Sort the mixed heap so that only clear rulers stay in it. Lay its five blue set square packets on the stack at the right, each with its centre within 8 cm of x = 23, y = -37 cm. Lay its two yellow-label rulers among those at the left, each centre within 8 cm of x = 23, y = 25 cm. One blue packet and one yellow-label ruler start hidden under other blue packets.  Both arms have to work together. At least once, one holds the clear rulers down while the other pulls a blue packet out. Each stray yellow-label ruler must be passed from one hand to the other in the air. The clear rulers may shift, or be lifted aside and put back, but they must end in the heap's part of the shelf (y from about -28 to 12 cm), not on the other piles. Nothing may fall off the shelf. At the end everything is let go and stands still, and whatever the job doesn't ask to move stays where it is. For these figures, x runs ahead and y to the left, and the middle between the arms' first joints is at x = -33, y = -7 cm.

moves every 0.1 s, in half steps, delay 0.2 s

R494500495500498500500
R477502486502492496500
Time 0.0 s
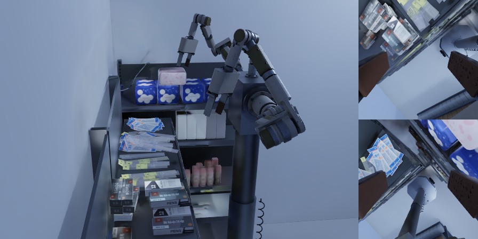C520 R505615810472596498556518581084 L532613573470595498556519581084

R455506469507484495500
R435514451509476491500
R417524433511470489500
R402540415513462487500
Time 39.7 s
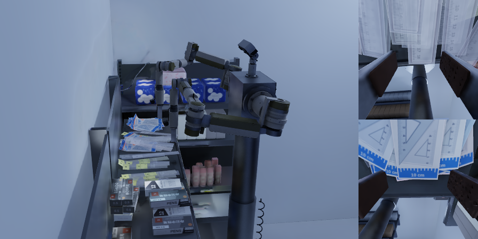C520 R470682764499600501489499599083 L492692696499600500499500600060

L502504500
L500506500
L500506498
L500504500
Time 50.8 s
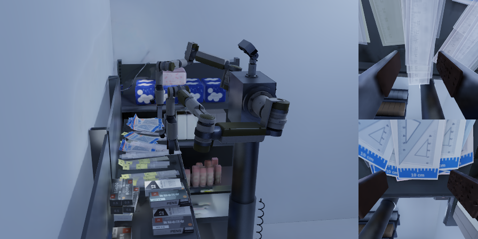C520 R470682764499600501489499599083 L489690657500600500481500598050

L498488500
hold
hold
L493504509500508500500
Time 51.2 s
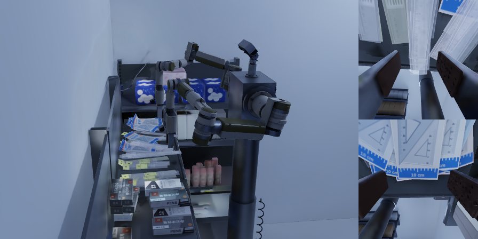C520 R470682764499600501489499599083 L488683657499600500481500598050

L476514534500522500500
L463526560500536500500
L462534576500544500500
L466532571500542500500
L481524548500528498500
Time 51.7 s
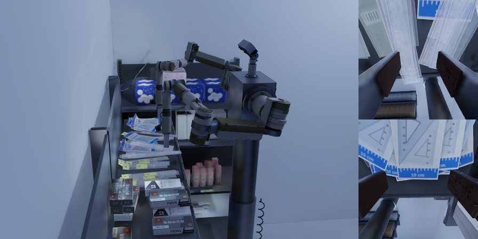C520 R470682764499600501489499599083 L483687665499600500501500600050

L494510521500510498500
L499502506
hold
hold
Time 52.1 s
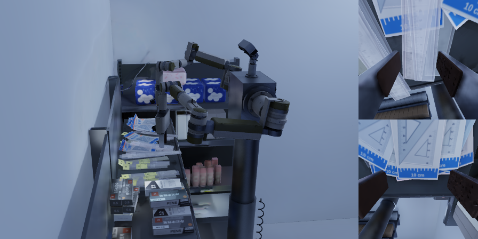C520 R470682764499600501489499599083 L479690673499600500518500598050

hold
L500504500500500500514
L500506500500500500514
L500504500500500500505
L500504500
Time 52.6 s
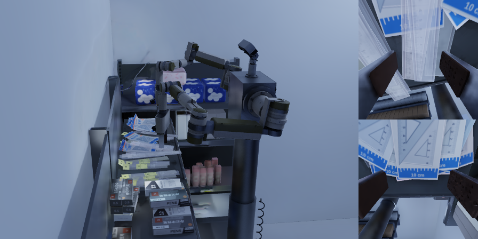C520 R470682764499600501489499599083 L479691673499600500517500598064

L500506500
L500506500
L500506500
L500506500
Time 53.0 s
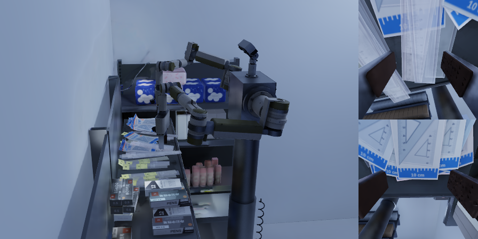C520 R470682764499600501489499599083 L479692673499600500517500598064

L500506500
L500504500
L500504500
L500504500
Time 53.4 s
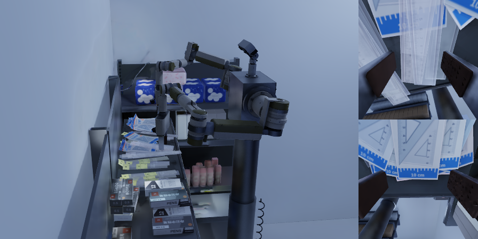C520 R470682764499600501489499599083 L479693673499600500517500598064

L500506500
L500506500
L500504500
L500504500
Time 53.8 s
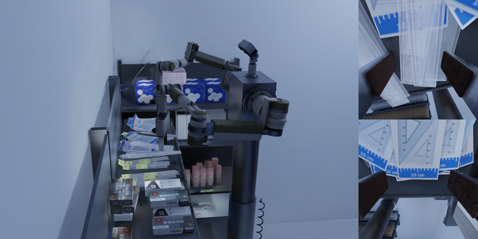C520 R470682764499600501489499599083 L479694673499600500517500598064

L500504500
hold
hold
hold
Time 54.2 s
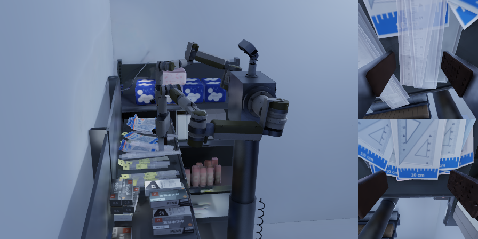C520 R470682764499600501489499599083 L479695673499600500518500598064

hold
L500500500500500500465
L500500500500500500465
L500500500500500500485
L500500500500500500492
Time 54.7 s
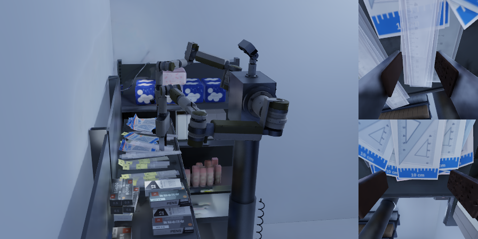C520 R470682764499600501489499599083 L479695673499600500517500598041

L500500500500500500492
L500500500500500500492
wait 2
L500490500
L500478500
L504448496
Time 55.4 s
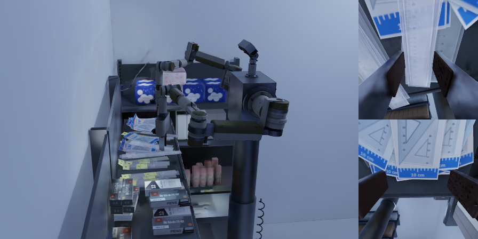C520 R470682764499600501489499599083 L479695673499600500517500598038

L511420491
L505448494
L498484498
hold
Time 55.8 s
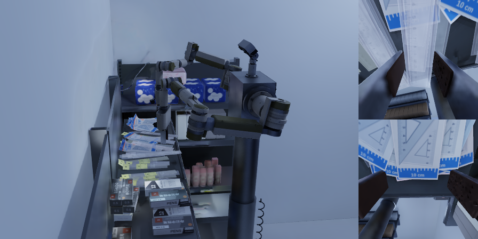C520 R470682764499600501489499599083 L481684673500600500518500598038

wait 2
L501504490500494500490
L504514466500478498490
L507524438501462494490
L510528425501456492490
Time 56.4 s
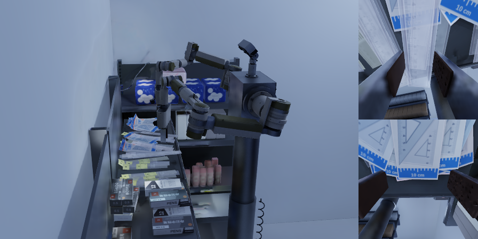C520 R470682764499600501489499599083 L481684671500600500513500599038

L511526431501458494490
L509518453500472496490
L504508480500490498490
L500502496
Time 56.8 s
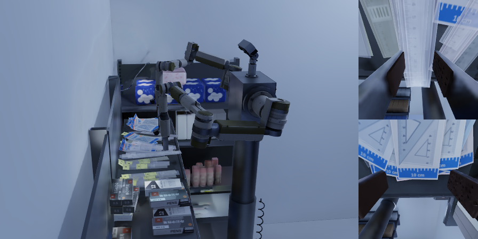C520 R470682764499600501489499599083 L483689658504600501484499599038

hold
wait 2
L500506500
L500518500
L500520500
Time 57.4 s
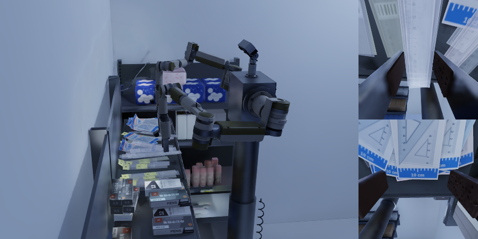C520 R470682764499600501489499599083 L483690656504600502482499598038

L500512500
hold
hold
hold
